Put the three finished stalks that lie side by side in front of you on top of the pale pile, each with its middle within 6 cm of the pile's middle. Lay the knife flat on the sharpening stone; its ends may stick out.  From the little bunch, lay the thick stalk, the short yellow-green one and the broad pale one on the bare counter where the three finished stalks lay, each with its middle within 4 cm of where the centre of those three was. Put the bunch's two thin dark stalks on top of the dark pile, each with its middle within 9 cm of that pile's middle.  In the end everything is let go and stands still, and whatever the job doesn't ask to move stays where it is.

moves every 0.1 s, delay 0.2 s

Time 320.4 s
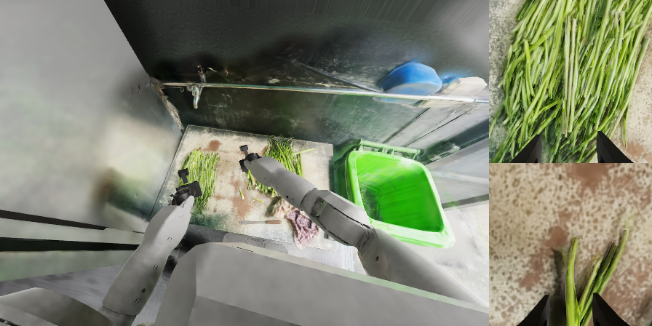C564 R499728356486593534593500538030e567630261 L432701311484585550595500531039e417631181 E513566

R501502506500497500500
R500503506500497500500
R500503504
R500503502
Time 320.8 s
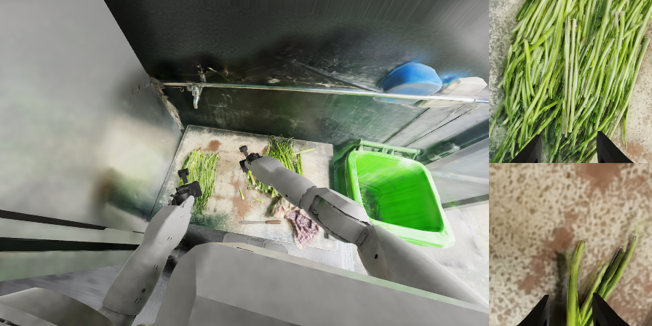C564 R499731357483593533590501544030e566629262 L432701311484585550595500531039e417631181 E513566

R500505501
R501504501
R501503501e499496505
R500502501e500496505
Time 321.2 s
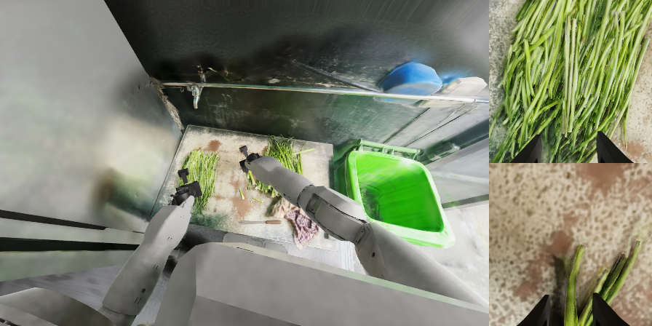C564 R499733357483593533590501544030e564628263 L432701311484585550595500531039e417631181 E513566

R501501502
R501501503
hold
hold
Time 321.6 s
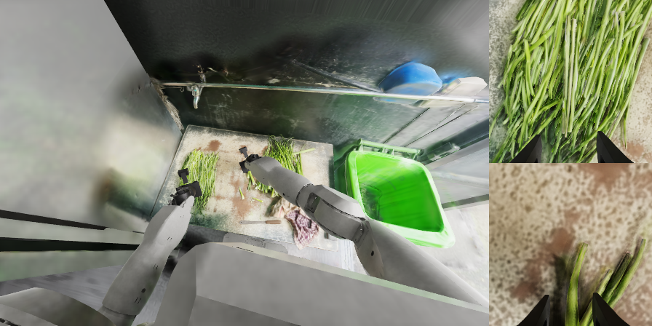C564 R499734357483593533590501544030e564627264 L432701311484585550595500531039e417631181 E513566

hold
R501498501
hold
R501499501501499499476
R500499500500499500476
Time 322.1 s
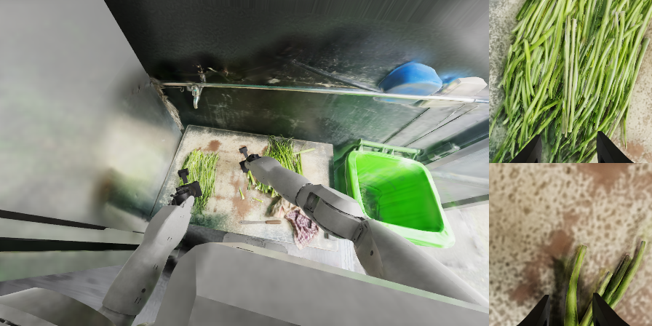C564 R499734357483593533590501544030e563627265 L432701311484585550595500531039e417631181 E513566

R500499500500500500488
R502499500
hold
hold
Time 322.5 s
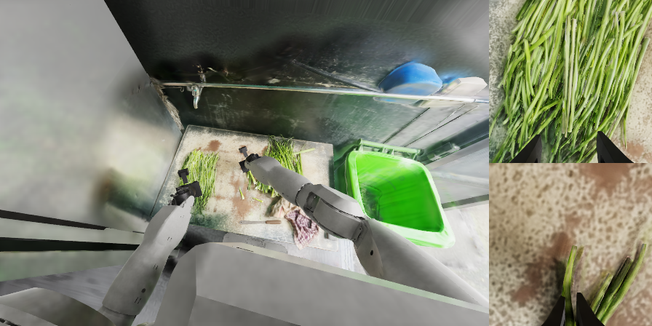C564 R499734357483593533589500545008e563627265 L432701311484585550595500531039e417631181 E513566

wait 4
R499490496500500500495
R498480493500500500495
R495476477500502501495
R497480462500506500504
